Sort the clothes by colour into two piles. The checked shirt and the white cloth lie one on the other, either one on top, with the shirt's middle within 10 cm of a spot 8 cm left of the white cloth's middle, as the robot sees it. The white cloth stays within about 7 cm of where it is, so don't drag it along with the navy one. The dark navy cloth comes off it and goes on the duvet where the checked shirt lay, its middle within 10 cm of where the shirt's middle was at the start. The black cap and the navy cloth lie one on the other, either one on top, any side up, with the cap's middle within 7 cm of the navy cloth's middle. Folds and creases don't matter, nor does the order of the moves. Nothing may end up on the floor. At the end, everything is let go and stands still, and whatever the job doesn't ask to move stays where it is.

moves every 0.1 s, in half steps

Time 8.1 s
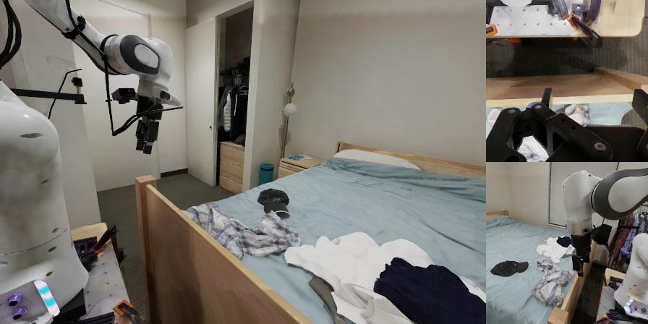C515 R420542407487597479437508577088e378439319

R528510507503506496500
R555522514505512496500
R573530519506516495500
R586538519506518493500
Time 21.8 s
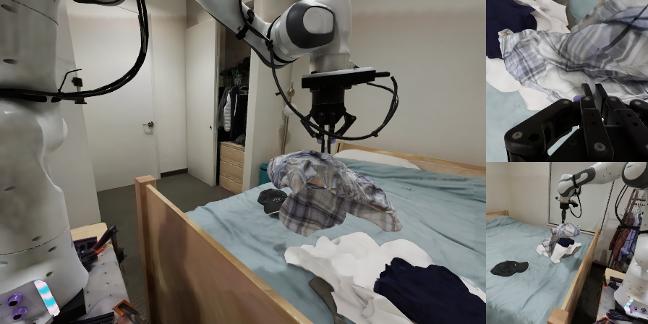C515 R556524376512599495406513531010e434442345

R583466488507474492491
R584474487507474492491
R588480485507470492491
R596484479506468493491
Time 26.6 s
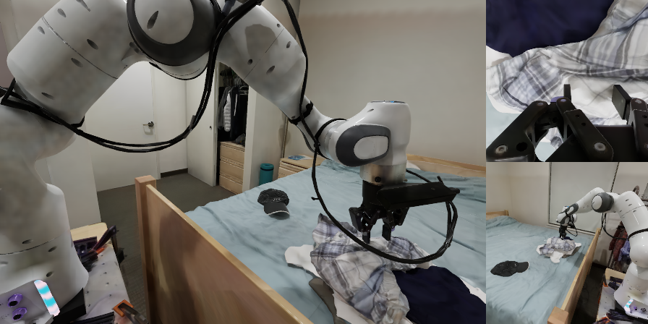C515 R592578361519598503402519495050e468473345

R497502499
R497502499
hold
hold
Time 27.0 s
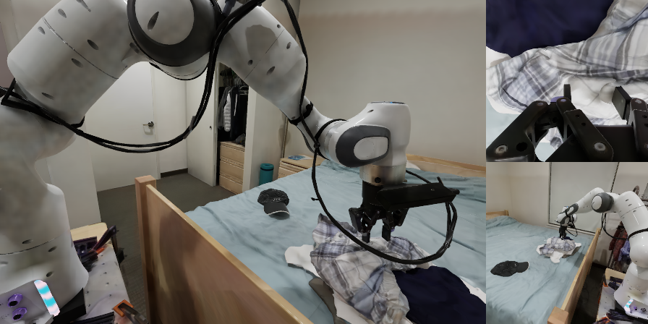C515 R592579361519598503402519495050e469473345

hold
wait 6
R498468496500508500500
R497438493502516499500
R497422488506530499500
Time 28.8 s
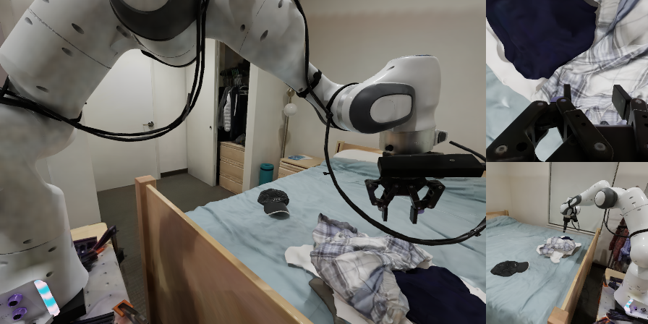C515 R596558352523597504412519544050e464467344

R510474447508552498500
R512482446511554499500
R516488444511554499500
R520496444511552499500
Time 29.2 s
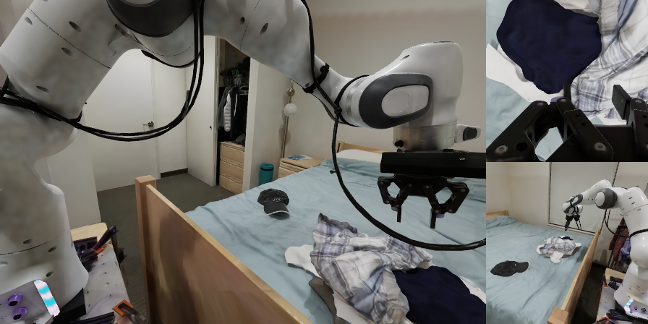C515 R598555344525597503426517565050e464467342

R526504442510552498500
R529510444510550498500
R526512448508546498500
R525510455508538498500
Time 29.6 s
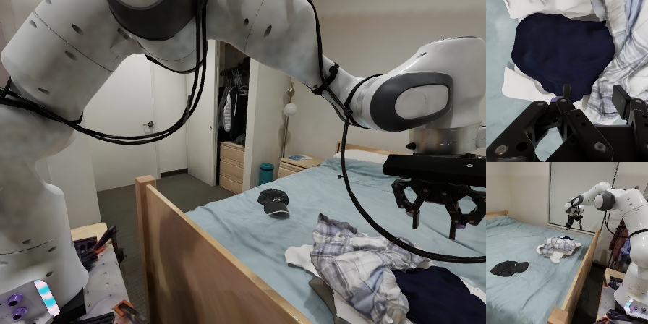C515 R601555337526597502443514581050e466469341

R519508469505528497500
R516506473504524498500
R513504476504522498500
R513504476504522498500
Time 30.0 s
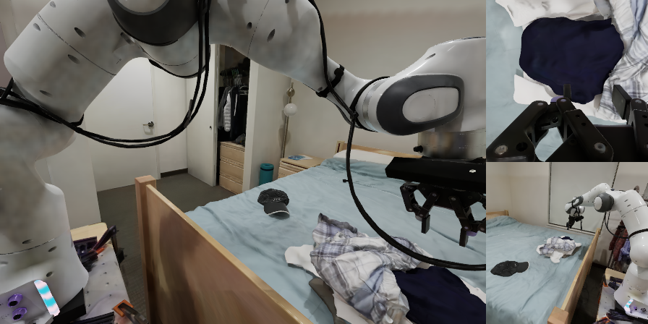C515 R603556334527596501451513586050e468471341

R512504474504520500500
R513506472504520500500
R512506470504520500500
R511506475502518499500
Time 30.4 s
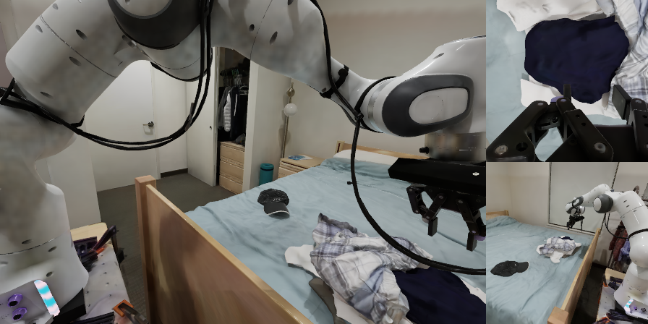C515 R604556331527596501458511590050e468472340

R507504481500512500500
R506504489500510500500
R504502489500508500500
R502502490500506500500
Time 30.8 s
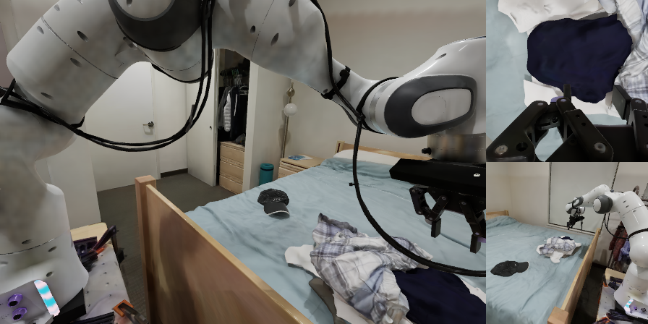C515 R605556331527596501460511591050e469473340

R501504488500506500500
R500504491
R501502493
R502502495
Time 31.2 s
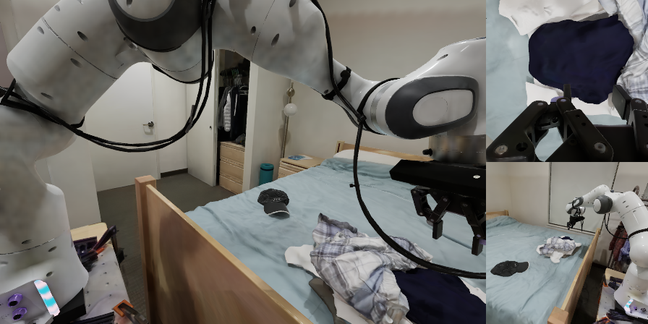C515 R605556330527596500462511592050e469473340

hold
hold
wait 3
R506528504503510501500
R512558507505520502500
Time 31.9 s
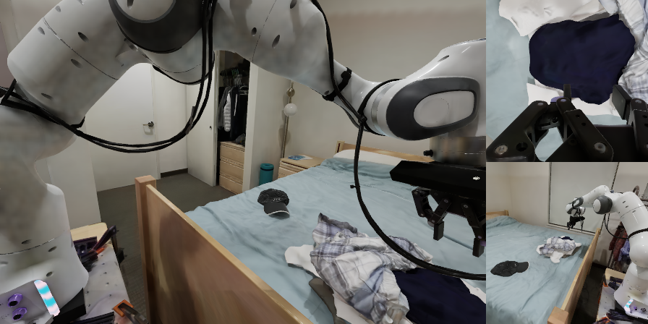C515 R605558329527596500465510593050e470474340

R515568508505524502500
R523582511507526501500
R529586515508530498500
R532574516509528496500
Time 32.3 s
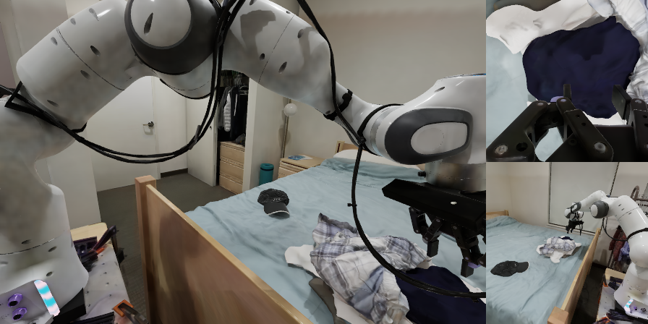C515 R606570330524597499478506597050e473481340

R534578517509528496500
R536574516508528494500
R533562513508524494500
R532554512508522494500
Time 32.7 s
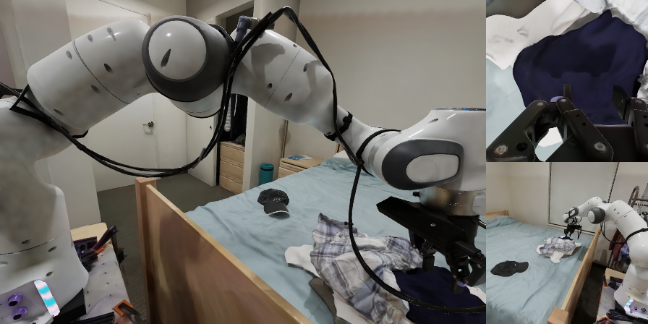C515 R608582332523597500491503600050e477490341

R530544508506520495500
R527536505506518493500
R526530503504512494500
R521526503504506494500
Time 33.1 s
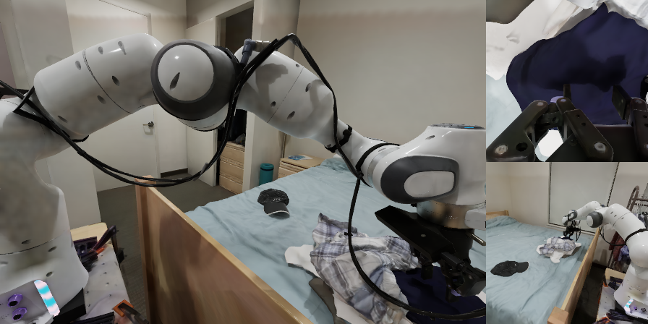C515 R610588333523597499498501600050e479496341

R521520503502502495500
R518514500502502495500
R516514501502502495500
R514514502
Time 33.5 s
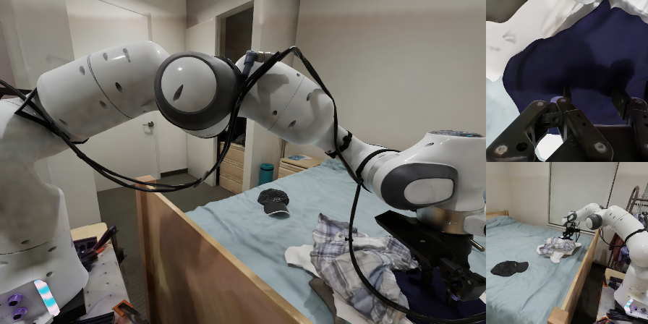C515 R611590334523597499499501600050e479499341

R515516504
R514514502
R514510502
R512508501
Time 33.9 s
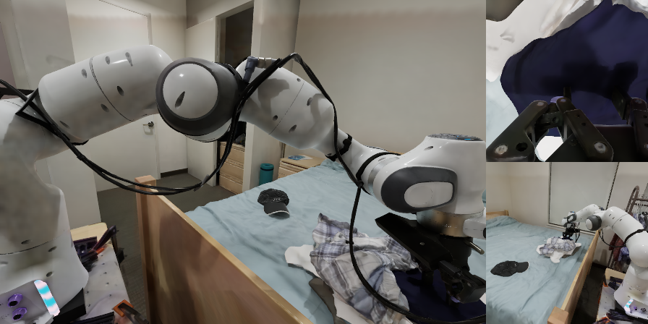C515 R612592334524597499499501600050e480501341

R510508502503500496460
R508506503503500496460
R507506501503500496460
R504508498501500497462
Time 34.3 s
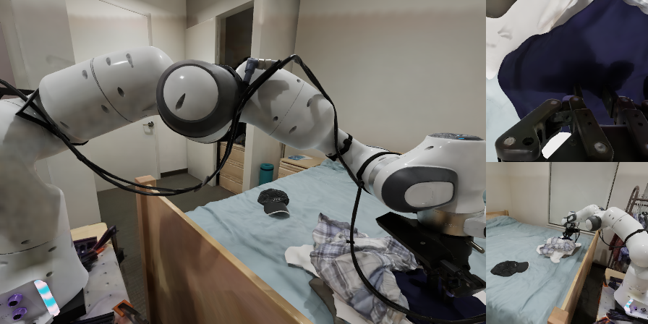C515 R613591334525597500499500600024e480501340

R503510496501500497472
R501510497502500499481
R499510503502500499489
R500506504500498500491
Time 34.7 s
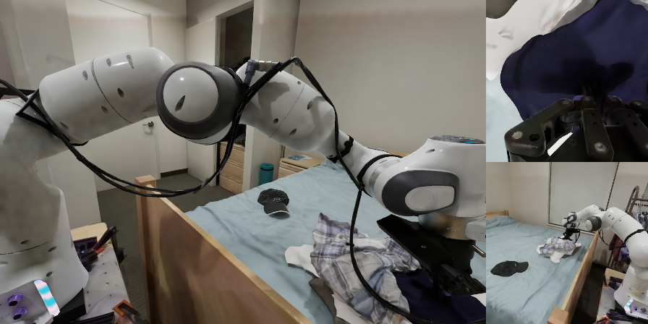C515 R613592333525597500500500600009e480502340

R500504504500498500491
R500502504500498500491
R500502504
R500500504
R500500504
R500500504
R500500504
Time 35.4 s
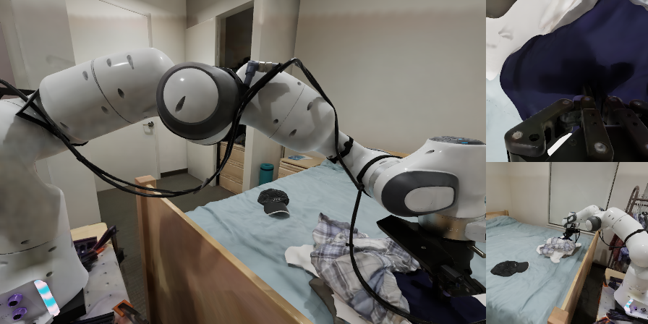C515 R613592334526597500500500600009e480502340

R500500504
R500500504
R499500503
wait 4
R499484498
R500466496
R499440489
R501416484
R497380475
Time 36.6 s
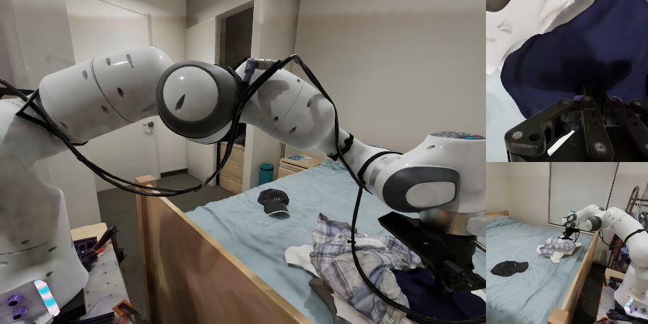C515 R615589334527596500499500600009e480501340

R493350466
R483326459
R480358461
R469356462498502505491
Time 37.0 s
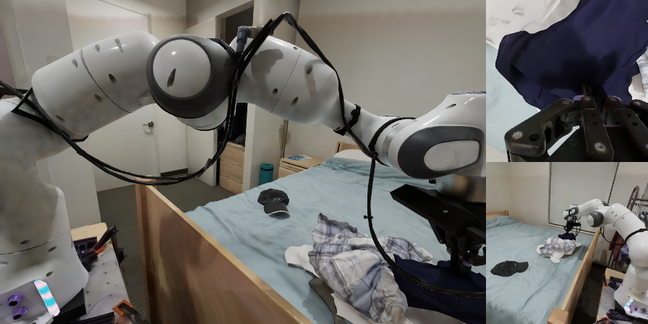C515 R616570332528596502499498600009e478494339

R457354465496502506491
R447340467496502506491
R446372470495502509491
R435366473495502509491
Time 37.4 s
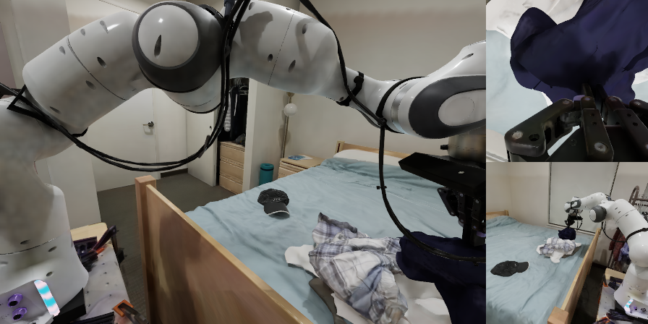C515 R614553331529596503498498600009e475485338

R425360477495502509491
R407358495494502507491
R413388494494502507491
R396392509495504509491
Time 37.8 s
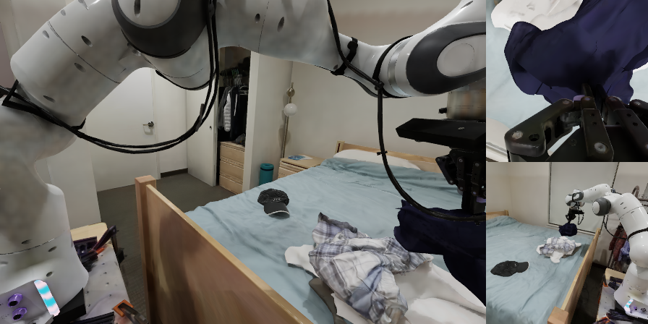C515 R610539333529596503497498600009e471476339

R387416518495504509491
R379430525495506509491
R376438532497508508491
R398452517496510506491
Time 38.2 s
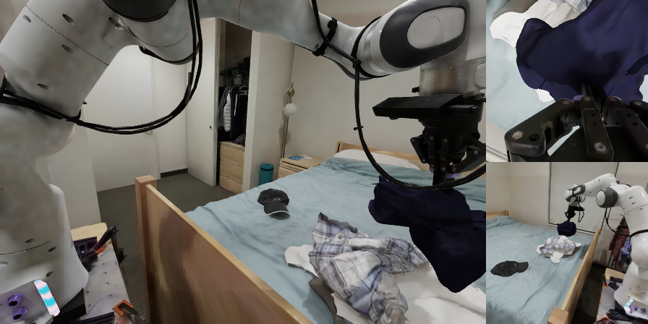C515 R600530340526596503495498600009e462464343

R402460517496510502491
R403468519496510500491
R396472529496510500491
R411472517496508500491
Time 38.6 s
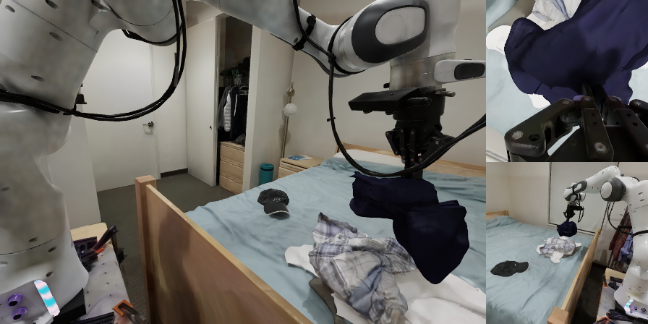C515 R589528349525597502496499600009e453455345

R408472521497508499491
R407474523497508499491
R400476531497510499491
R414476520497508499491
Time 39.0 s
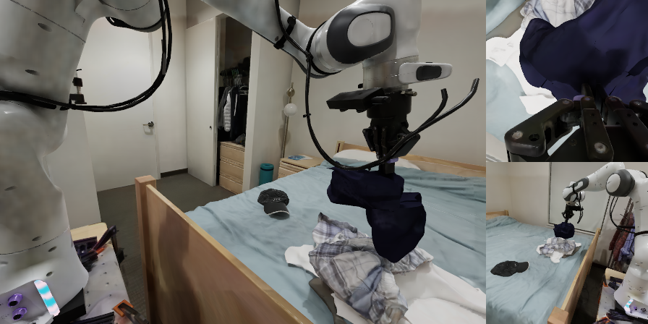C515 R581529357525597502496499600009e446450346

R413476525499508498491
R411476526498508496491
R404478531496508497491
R417476521496508497491
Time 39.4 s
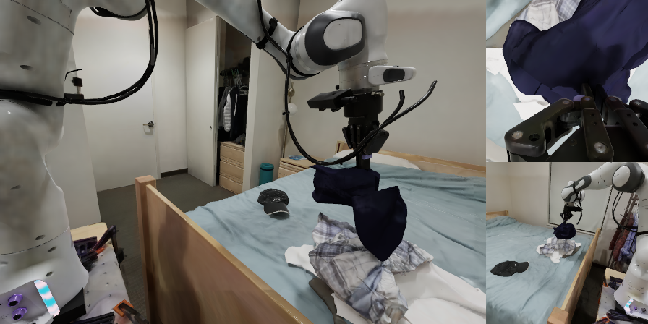C515 R572529364524597501496500600009e439445346

R415476526499508498491
R414476529498508496491
R409476536498508496491
R423476525498506496491
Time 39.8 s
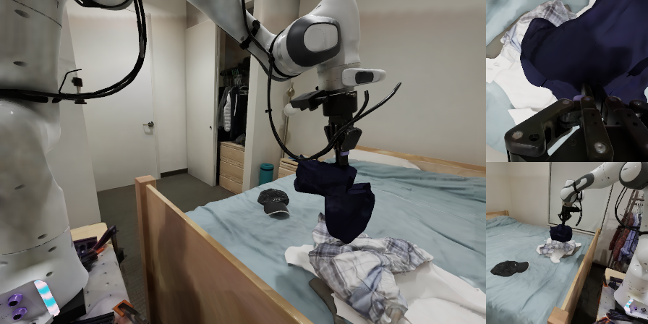C515 R563529372524597501497500600009e433442346

R420476528500506496491
R418476527500506496491
R411478533498508496491
R426476521498508496491
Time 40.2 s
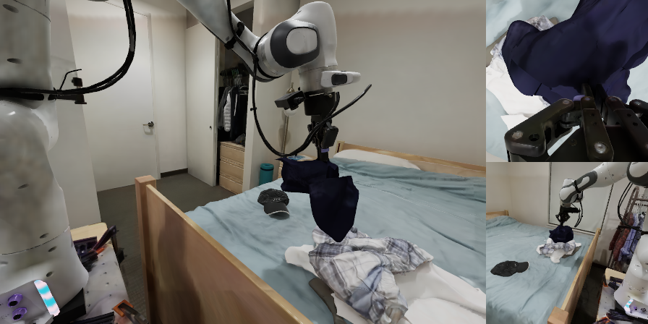C515 R554530381523597501497499600009e427440345

R423480525498506496491
R422482527499506494491
R417486534499506494491
R431484521499508494491
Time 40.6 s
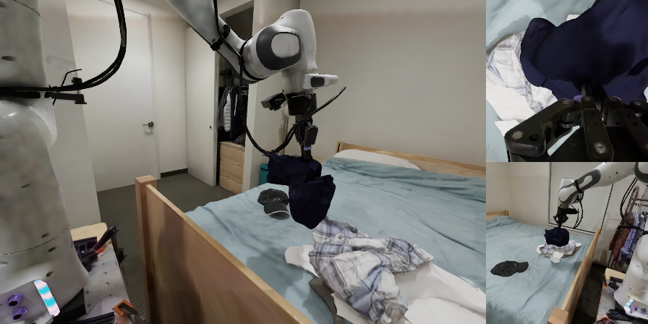C515 R546531389523597502496499600009e423438344

R429490522497508495491
R429496522497508495491
R423504529497506495491
R436498519499506494491
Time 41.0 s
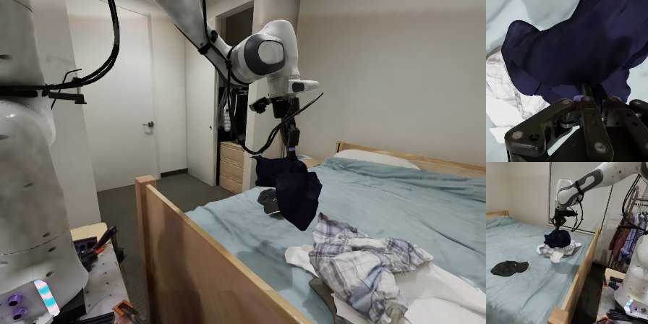C515 R537534397523597501497500600009e420437344

R438506518499506494491
R438512518499506494491
R431522523499506494491
R444512513499506494491
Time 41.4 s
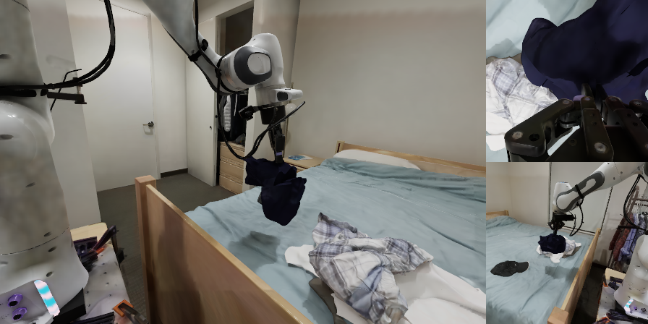C515 R530540404523597501497500600009e418437345

R446520512499506494491
R448526511499506494491
R445536515499506494491
R457524507499506494491
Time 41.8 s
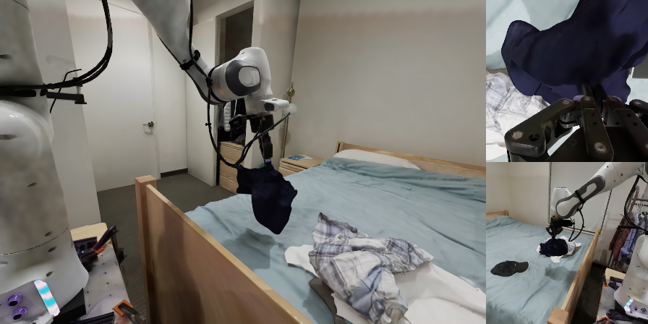C515 R522547409523597501497499600009e417437346

R460532510499506494491
R464540512499506494491
R461554516497506495491
R469540510498506496491
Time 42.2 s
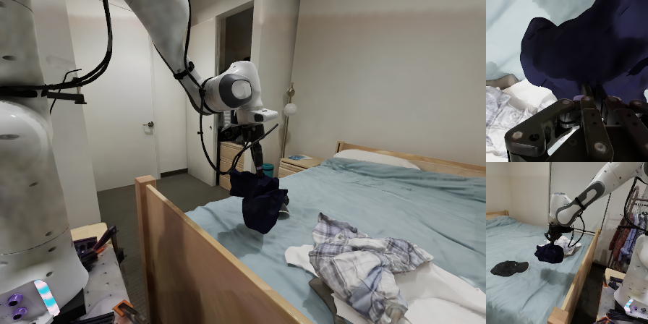C515 R518554412524597501497499600009e418437347

R467544511498506496491
R466544512499506494491
R460552514499506494491
R467538509500506496491
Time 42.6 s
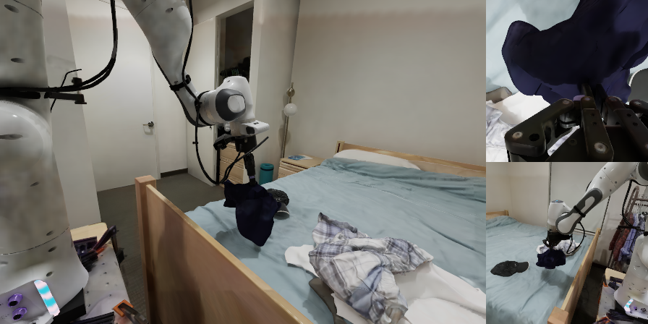C515 R511565416523597501497500600009e421439351

R462538509500506496491
R458540509500504496491
R449548508499504494491
R458534504500504496491
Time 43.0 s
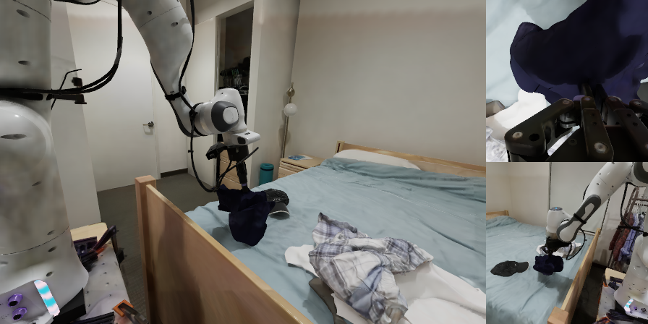C515 R505574420524597501497500600009e423441355

R453538500500506496491
R448542498500506496491
R443548496498506496491
R452538492498506496491
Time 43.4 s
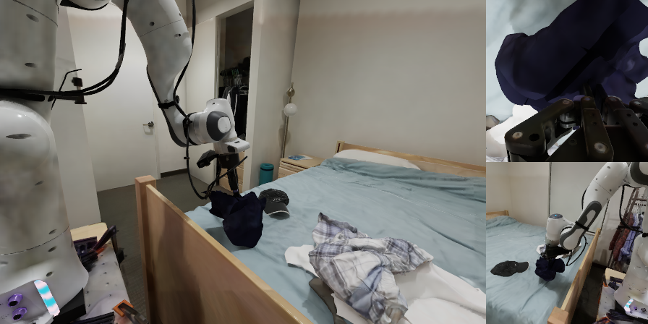C515 R498581422524597501497500600009e424442358

R456534490499506498491
R463530486498506496491
R469526486500506496491
R474522486500506496491
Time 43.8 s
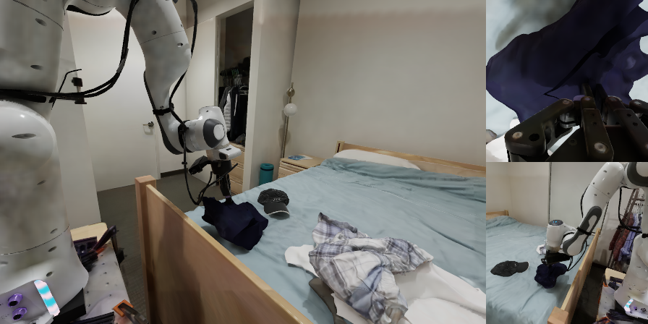C515 R492587423524597501497500600009e425443360

R482512486
R486506489
R489500490
R489498490
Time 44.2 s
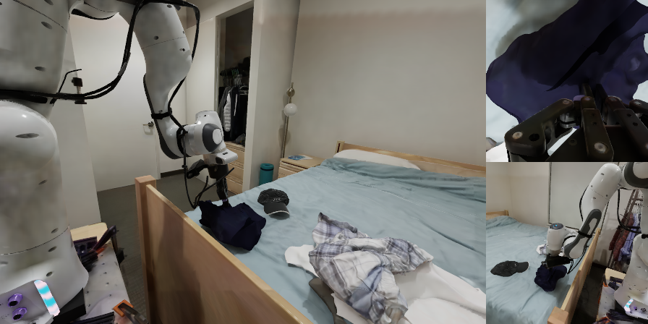C515 R489591423524597500498500600009e426444363

R488498488
R486500489
R486500489
R490496489
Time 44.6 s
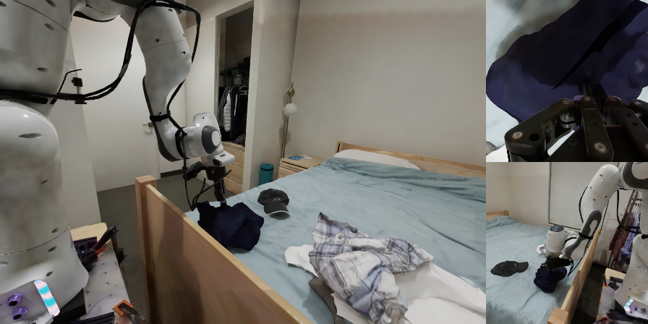C515 R487593424524597500498500600009e427445364

R495492489500504496536
R499488487500504496536
R500488487500504496534
R500486487500504496526
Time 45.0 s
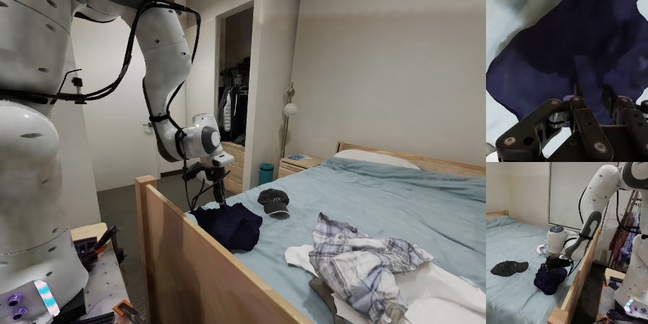C515 R486594424524597500498500600032e427445364

R500486487500504496517
R499486487501502497509
R498486490
R497486493
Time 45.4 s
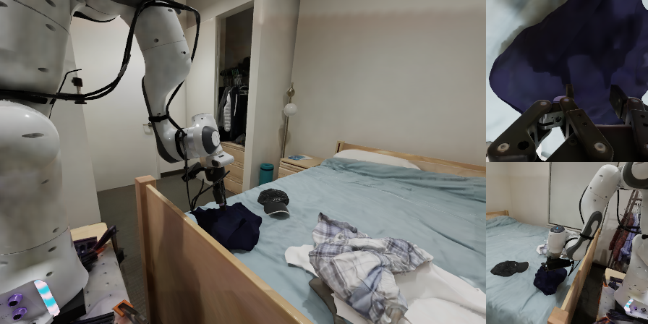C515 R487593423525597500499500600045e426445364

R497488495
R496492497
R499496498
hold
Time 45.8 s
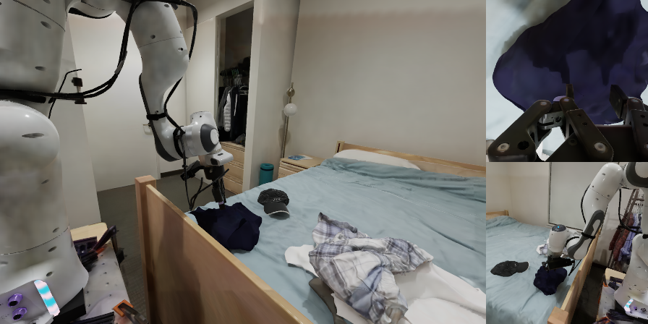C515 R486591422526597501499499600045e425444362

hold
hold
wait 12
R509456509498500501540
R515410517498500501540
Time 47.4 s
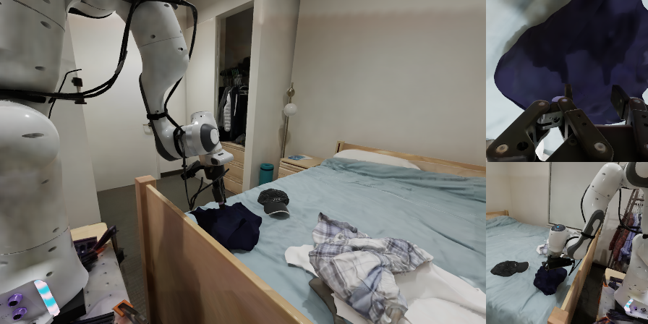C515 R487590422525597500500500600053e424443362

R527392534497484499540
R536388545497468495532
R545416550496456495523
R552446555494450496515
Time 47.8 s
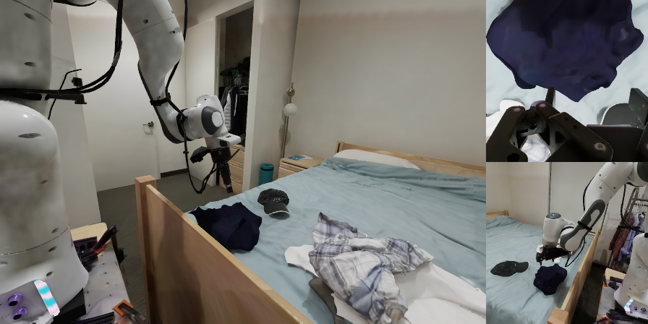C515 R493576430528596502485502599086e421441358

R560474562492448497506
R563494570492446497500
R567508577492446497500
R569518582492446497500
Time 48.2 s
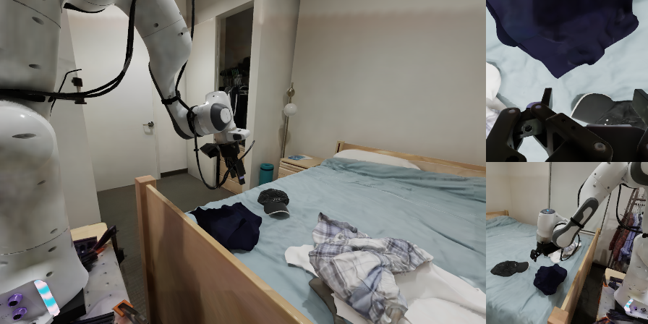C515 R501573439529595506459507591088e425443361

R573520585492448497500
R574520587494448496500
R574518587495446498500
R574516587495446498500
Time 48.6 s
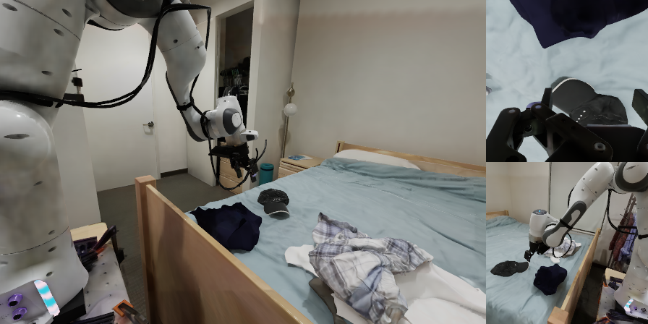C515 R511575450530595509436512576088e433449367

R574514587495446498500
R574514587494446496500
R574514587494446496500
R575514589495446498500
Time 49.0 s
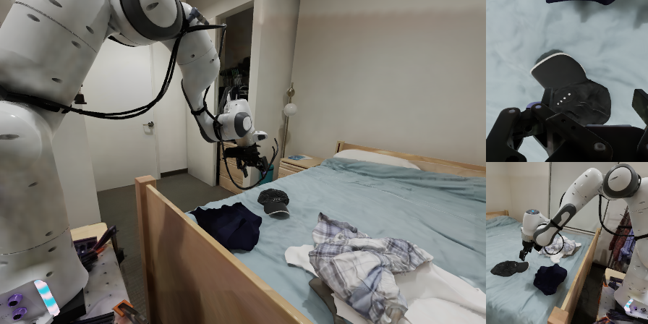C515 R520576460529595513418517555088e441456372

R575514589495448498500
R577514590495448498500
R577514590495448498500
R577514590496446497500
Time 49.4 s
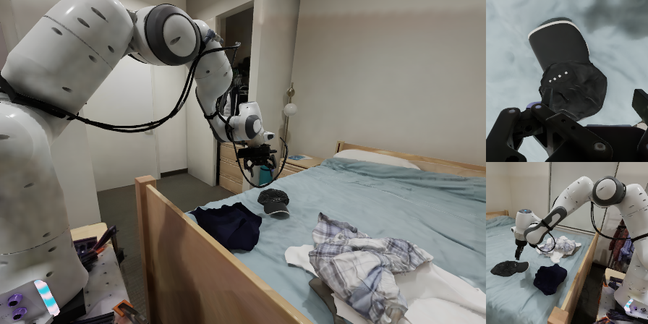C515 R530578471527595516407521530088e449466376

R574514587497450499500
R568514579497456499500
R561512569500462500500
R546508551503476501500
